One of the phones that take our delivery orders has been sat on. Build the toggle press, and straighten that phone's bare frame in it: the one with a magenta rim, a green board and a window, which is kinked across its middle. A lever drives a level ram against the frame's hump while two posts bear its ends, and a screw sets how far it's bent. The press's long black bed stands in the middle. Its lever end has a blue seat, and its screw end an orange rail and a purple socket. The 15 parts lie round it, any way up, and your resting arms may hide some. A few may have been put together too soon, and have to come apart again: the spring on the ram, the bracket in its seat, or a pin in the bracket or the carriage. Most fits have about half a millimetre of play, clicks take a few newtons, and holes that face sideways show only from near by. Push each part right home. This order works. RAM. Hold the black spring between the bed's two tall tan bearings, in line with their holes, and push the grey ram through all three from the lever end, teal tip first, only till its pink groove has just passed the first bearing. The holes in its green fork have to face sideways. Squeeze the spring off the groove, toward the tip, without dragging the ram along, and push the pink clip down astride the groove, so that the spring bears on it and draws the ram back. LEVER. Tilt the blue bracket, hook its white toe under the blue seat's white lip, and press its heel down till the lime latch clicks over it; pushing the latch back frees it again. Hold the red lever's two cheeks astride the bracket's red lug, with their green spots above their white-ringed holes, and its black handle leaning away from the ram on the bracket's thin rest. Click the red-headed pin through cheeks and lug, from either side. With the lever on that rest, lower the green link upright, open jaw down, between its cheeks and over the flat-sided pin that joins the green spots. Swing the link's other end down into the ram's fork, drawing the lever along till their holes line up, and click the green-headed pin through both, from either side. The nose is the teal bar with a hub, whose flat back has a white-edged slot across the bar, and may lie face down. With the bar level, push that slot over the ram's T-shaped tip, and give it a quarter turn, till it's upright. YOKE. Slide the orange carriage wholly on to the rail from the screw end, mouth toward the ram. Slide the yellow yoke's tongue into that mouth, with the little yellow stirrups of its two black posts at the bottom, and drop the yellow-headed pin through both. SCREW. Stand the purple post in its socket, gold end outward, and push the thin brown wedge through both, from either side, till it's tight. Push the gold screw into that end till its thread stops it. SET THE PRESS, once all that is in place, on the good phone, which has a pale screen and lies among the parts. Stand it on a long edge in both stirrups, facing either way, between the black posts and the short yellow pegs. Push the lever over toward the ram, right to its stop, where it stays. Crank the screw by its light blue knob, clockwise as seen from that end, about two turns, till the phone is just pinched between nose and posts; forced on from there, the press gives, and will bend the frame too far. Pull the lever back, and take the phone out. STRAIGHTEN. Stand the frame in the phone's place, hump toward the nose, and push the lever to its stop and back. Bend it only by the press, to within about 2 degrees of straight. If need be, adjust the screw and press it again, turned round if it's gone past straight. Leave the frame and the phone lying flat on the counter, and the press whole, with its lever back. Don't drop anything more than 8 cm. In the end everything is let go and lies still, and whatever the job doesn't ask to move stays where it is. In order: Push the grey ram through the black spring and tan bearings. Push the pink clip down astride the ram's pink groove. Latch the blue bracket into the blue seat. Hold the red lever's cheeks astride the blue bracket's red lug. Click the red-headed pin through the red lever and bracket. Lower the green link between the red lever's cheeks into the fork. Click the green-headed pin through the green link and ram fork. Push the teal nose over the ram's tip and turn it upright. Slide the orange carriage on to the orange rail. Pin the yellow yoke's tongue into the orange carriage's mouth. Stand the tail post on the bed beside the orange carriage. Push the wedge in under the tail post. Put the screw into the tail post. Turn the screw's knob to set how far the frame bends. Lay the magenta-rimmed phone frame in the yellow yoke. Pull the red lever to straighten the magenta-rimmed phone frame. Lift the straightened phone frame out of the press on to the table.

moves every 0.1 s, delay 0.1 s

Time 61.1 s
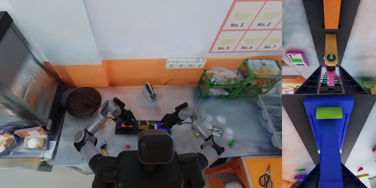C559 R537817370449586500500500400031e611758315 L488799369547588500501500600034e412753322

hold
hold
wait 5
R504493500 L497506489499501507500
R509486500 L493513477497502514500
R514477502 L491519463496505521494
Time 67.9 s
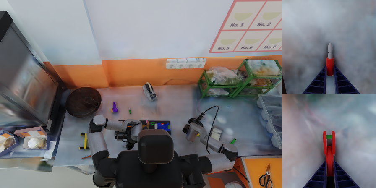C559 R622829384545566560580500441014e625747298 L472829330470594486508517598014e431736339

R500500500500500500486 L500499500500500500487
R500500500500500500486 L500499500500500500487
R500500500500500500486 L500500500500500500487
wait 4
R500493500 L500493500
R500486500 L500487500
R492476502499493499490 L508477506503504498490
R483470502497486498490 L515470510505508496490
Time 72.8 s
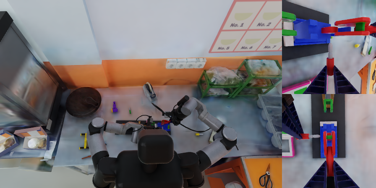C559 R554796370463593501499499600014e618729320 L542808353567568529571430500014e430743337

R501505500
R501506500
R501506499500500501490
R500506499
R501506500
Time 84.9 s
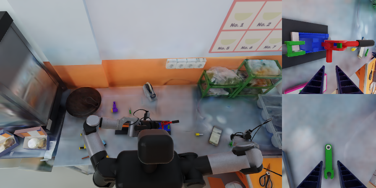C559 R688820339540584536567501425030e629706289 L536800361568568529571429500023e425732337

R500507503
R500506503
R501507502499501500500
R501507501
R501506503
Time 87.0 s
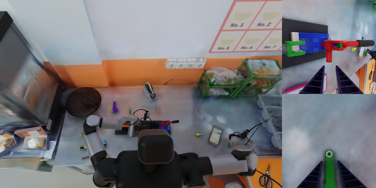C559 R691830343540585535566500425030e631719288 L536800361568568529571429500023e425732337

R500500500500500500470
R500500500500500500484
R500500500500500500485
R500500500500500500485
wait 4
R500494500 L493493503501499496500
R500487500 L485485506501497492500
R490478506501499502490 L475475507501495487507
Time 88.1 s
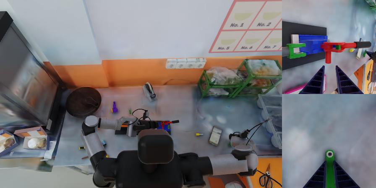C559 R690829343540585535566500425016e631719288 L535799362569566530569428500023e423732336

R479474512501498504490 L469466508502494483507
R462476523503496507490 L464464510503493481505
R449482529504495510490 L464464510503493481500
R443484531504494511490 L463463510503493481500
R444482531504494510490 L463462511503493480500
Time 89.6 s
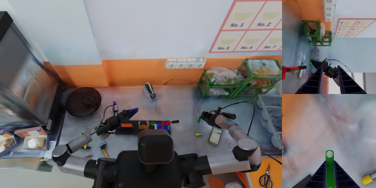C559 R615797382483580557568552448016e626699291 L494755378582500557500400500030e388741294

R439479518506493513490
R438478516506493513490
R437478514505493514490
R437478513505493514490
R438477511506493514490
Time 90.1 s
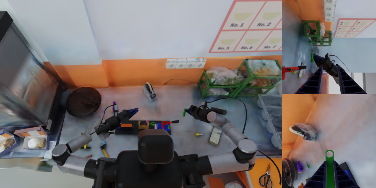C559 R583786392458567561558572461015e628708293 L494755378582500557500400501030e388740294

R437476508506493514490
R438476506506493514490
R437477504506493515490e499538512
R437478501506493515490e497541512
R438476499507493516490
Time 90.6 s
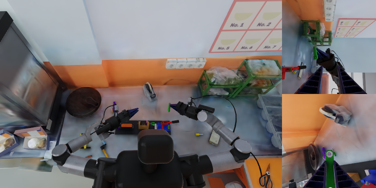C559 R551775396435546561541588476015e628724299 L494755378582500557499400501030e388740294

R438475496507493516490
R438475493506493516490
R439476489506492516490
R439477487507492516490
R449481487506494514490
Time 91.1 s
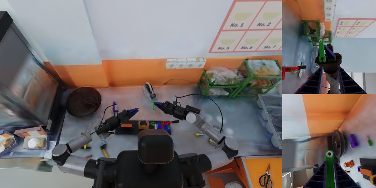C559 R519762394418517555516598492015e622744307 L494755378582500557499400501030e388740294

R458484487504495511490
R471488491503496508490
R479491493502497506490
R491496497501499503490
R498499500
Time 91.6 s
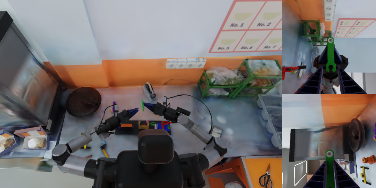C559 R502755389413500549500600499015e614757311 L494755378582500557499400501030e388740295

R500500500
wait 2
L507499505
L515498510499499499500
L515498512
L512498511
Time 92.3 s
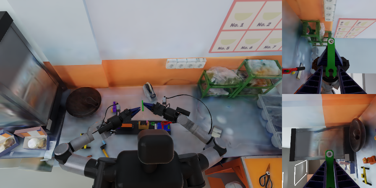C559 R501755389413500549500600500015e613758311 L498755380582500557499400501030e390743297

L508500509
L507501507
L505502506
L504502504
L501502503500500500470
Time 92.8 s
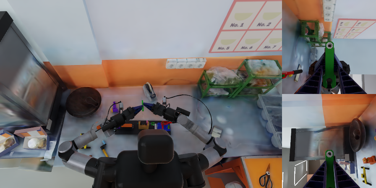C559 R501755389413500549500600500015e613758311 L503754383582499558498400501030e393747301

L500501502500500500470
L499501502500499500484
L499500502500499500485
L498500501500500500485
L498500501500500500485
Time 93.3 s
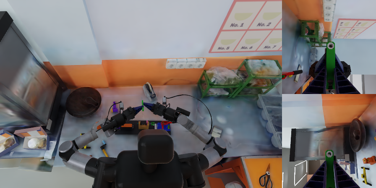C559 R501755389413500549500600500016e613758311 L503755383582499557498400501015e393748302

hold
L499500502
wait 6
R500501500500500500514
R500501500500500500512
R500500500500500500509
L501500498
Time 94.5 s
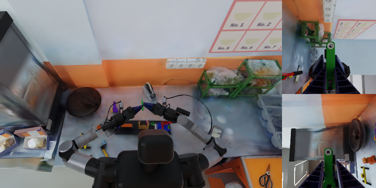C559 R501756389413500549500600499026e613758311 L502755384582499558498400501015e393747302

L501500498
L501500498
L501501499
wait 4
R507500497
R514500493
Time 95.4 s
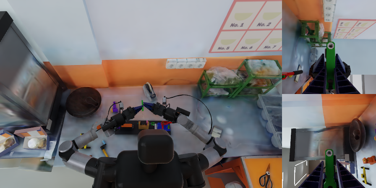C559 R502755389413500549500600500026e614758310 L503755384582499558498400501015e393747302

R524503489501499498500
R530504486503499496500
R532513487510496487500 L502503500506501505490
R531521486517493478500 L504507500511503510490
R532523489520493476500 L507510499517505515490
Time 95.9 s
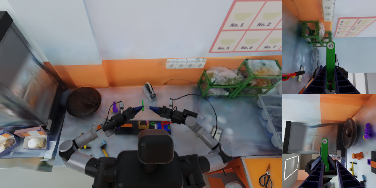C559 R514759382411507545514598511026e619756301 L503756383583500556503400495015e394747303

R532523488520492476500 L509512499522506518490
R527520489517493479500 L510513498523506519490
R522516491514495482500 L509514498523506519490
R515512492510496488500 L509513498523506519490
R511509494507497492500e503497493 L509513499524506519490
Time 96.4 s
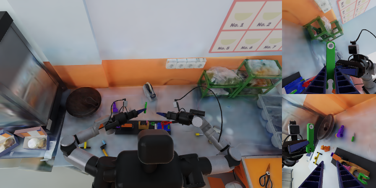C559 R528769376413529540545578543026e625747295 L508762382588505548530416454015e395742309

R506505497503499495500 L510512499524506519490
R502501499 L510513498523505519490
L510512498523505519490
L511512496523506519490
L511512497523507519490
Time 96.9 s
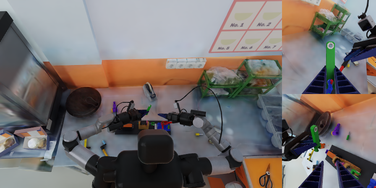C559 R530771375414532540549574546026e626746294 L513769381589516543546460421015e398738314

L511512496523507519490
L511512497523506519490
L511512496523506519490
L509510496520505517490
L508508496516505514490
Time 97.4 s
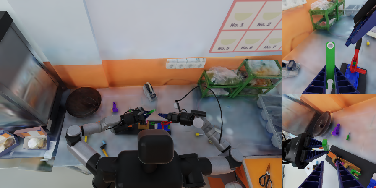C559 R530771375414532540549574546026e626746294 L518775380586527543541513410015e402732320

L506506497511504509490
L504504498508502506490e504500504
L502502499504501503490
L502500499
hold
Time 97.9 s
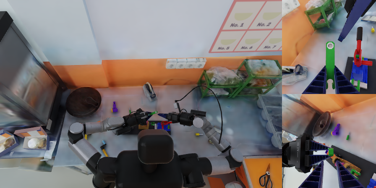C559 R530771375414532540549574546026e626746294 L520778379585531544534532412015e404730323

hold
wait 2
R492505503
R484509506499501501500
R481509506
R483508505
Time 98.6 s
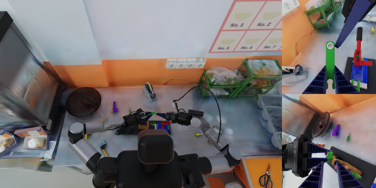C559 R527773377414532540549574546026e625747296 L521778379585531543534532412015e404730323

R486506504
R488505503
R491503503
R494502502
R497502501500500500473
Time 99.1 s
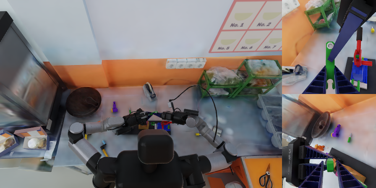C559 R520775379414532540549574546026e623749301 L521778379585531543534532412015e404730323

R498501500500500500473
R499500499499500500487
R499500499499500500490
R499500499500500500490
R499500499500500501490
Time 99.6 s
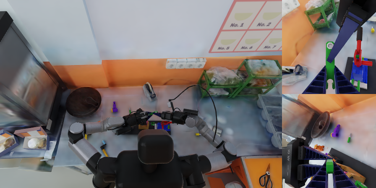C559 R520776380414533540550574545010e622749302 L521778379585531543534532412015e404730323

hold
hold
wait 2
L500500499500500500514
L500500499500500500512
L500500500500500500509
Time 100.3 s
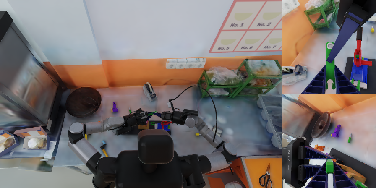C559 R520775379414532540549574545010e622750302 L521778379585531543533532411022e404730323

hold
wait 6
L493497496
L487494492
L479494489499497500500
L474495488497495500500
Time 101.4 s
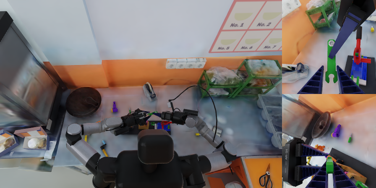C559 R520776379414532540549574545010e622750302 L517776378584531544534533412026e402728321

L476504496493489500500
L480512505489483500500
L483516507489482501500
L483516509490482501500
L480521511487479500500
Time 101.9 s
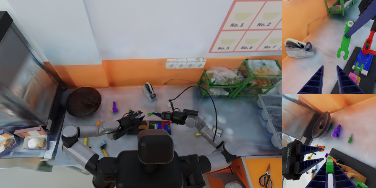C559 R520776379414532540549574545010e622750302 L504780380569540560557520421026e399725317

L476526515485475501500
L474530518484473501500e515515516
L473532520484472501500e518519518
L472535522484470501500
L473535522484470501500
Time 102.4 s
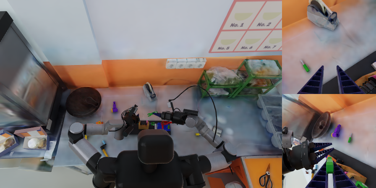C559 R520776379414532540549574545010e622750302 L490796389534561571589503455026e406731325

L474535522484471501500
L474535523484471501500
L478530519486475501500
L482525515489479501500e525517510
L487518510492484500500e518515506
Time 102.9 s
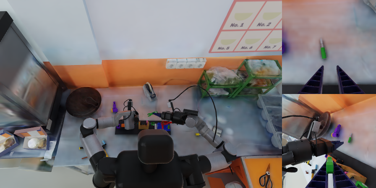C559 R520776379414532540549574545010e622750302 L478814399499580559600499503026e421737334

L491515505494489500500
L495507503497495501500
L499502501
hold
hold
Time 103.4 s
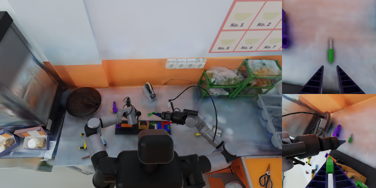C559 R520776379414532540549574545010e622750302 L475819402491584553599500516026e426741336

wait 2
L501502501
L500504502
L500505502
L499506502
L500507502500500499500
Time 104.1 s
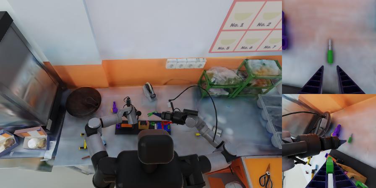C559 R520776379414532540549574545010e622750302 L475820403491584553599500516026e427742336

L499507502
L499507501
L500506502
L500505501
L499505502
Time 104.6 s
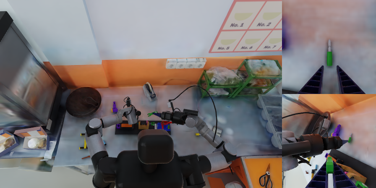C559 R520776379414532540549574545010e622750302 L475823404492585553599499516026e427743336

L499507502
L498507502
L498507502
L499506502
L500506501
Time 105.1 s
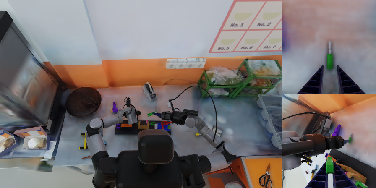C559 R520776379414532540549574545010e622750302 L475825405492584553599499516026e428744336

L499506502
L498507502
L498507502
L499506502
L499505502
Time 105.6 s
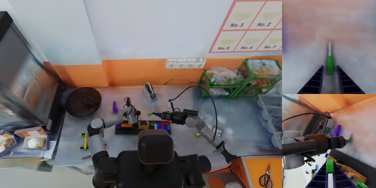C559 R520776379414532540549574545010e622750302 L474827406492585553599499516026e429745336

L499506502
L499504500
L499502499
hold
hold
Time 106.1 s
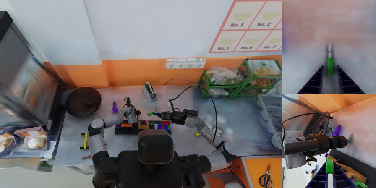C559 R520776379414532540549574545010e622750302 L474829407492585553599499516026e430746336

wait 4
L501500500500499500473
L501500500500499500473
L500500500500500500487
L500500500500500500489
L500500500500500500489
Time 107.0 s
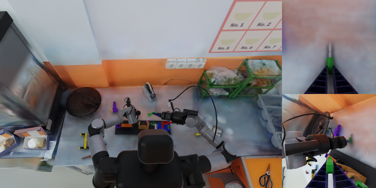C559 R520776379414532540549574545010e622749302 L474829407492584553599500517011e429746335

L500500500500500500489
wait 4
R500503497504495495490 L500494500
R500506493508490490490 L500487500
R502509490513484485490 L501474493501501494490
R505513488516479481490 L502467484501501489490
R509512490516478479490 L505465465502502480490
R513511492516478479490 L510466450503504472490
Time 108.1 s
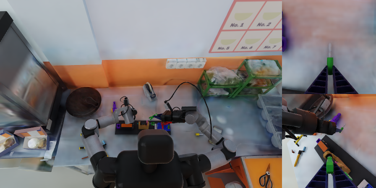C559 R521780375415545527550553569010e621747306 L473820404498585553598492517011e422741334

R518509493515476480490 L512470443503505470490e438497442
R521509494514476480490 L520471442503505470490e450499439
R523505496513478482490 L523475445503503471490
R525503496511479482490 L525477449503503473490
R522502498508483486490 L529483453502504475490
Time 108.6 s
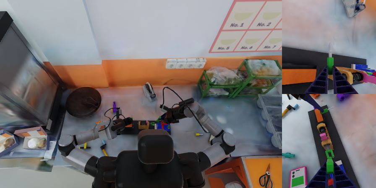C559 R532785371432573507523512597010e619739316 L482802375548567556578438508011e393739305

R517500500506487489490 L530487457502503477490
R515500499504490491490 L536492461502502477490
R512498499503492494490 L542495464502503476490
R509499500502494496490 L548504473501502478490
R506500500502496496490 L550512483501501480490e534564475
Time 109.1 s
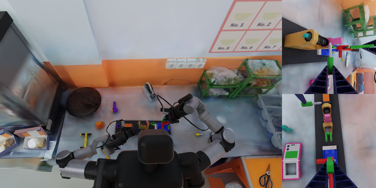C559 R541785370444583501503501600010e618735319 L501797354575538555545411500011e391753287

R503500500 L546518495500501485490
L537523505499500491490
Re499505501 L525518509501500496490
Re499505501 L516513508
R498500499 L510509507
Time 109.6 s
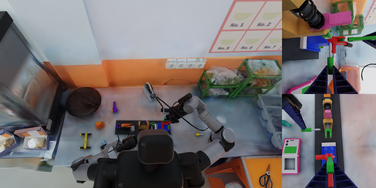C559 R542785370447585501501500600010e617734320 L521805353581522554526403500011e406775283

L508506505500501499490
L504503503
hold
hold
hold
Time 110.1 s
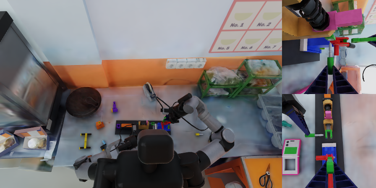C559 R542785370446584500501500600010e617735320 L524807355582521553525403499011e409777285

hold
R499502499499501500490
R498504499
R499503500
hold
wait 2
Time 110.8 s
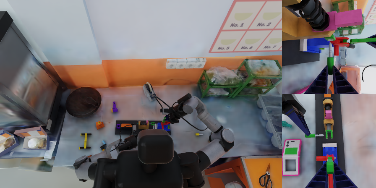C559 R541786370447585500502501600010e617735320 L524807355582521553525403500011e409777285

R500502501500501500490
R500504500
R500504499
R500504500
R500504500
R500504500
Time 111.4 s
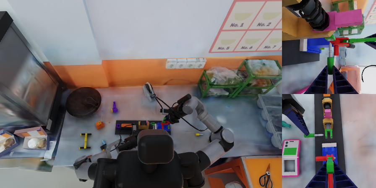C559 R541787370447585501502501600010e617736320 L524807355582521553525403500011e409777285

R500504500
R500504500
R500504500
R500504500
R500505500
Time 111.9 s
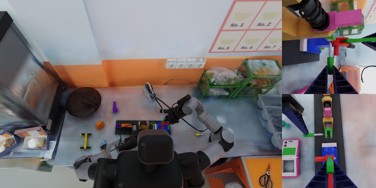C559 R541789370447584501502501600010e617737320 L524807355582521553525403500011e409777285

R500505500
R500505500
R500505500
R501505499
R501505499
